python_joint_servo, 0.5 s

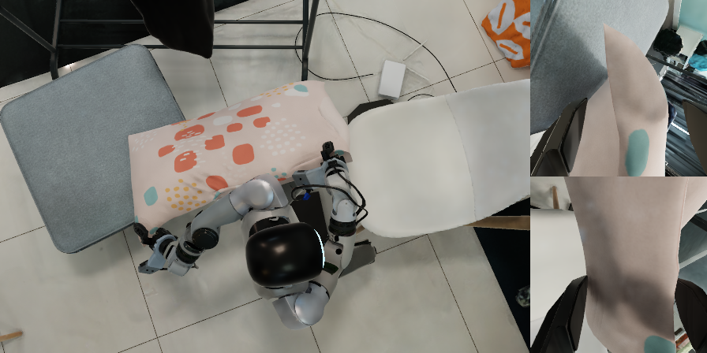R joints -66 22 42 16 -61 -24 84, 189 216 727, 16 55 -82, -18 83 53, 66. L joints 64 -10 -64 68 90 65 -35, -362 143 584, -55 63 -55, -53 24 81, 77. Camera -34 14 1878, 3 16 -99, 98 -21 0
right.servo_j([-1.150, 0.391, 0.733, 0.287, -1.058, -0.412, 1.474])
right.gripper.move(0.066)
left.servo_j([1.121, -0.178, -1.110, 1.194, 1.578, 1.136, -0.619])
left.gripper.move(0.077)

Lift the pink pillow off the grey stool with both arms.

right.gripper.move(0.036)
left.servo_j([1.117, -0.196, -1.103, 1.229, 1.536, 1.140, -0.587])
left.gripper.move(0.078)
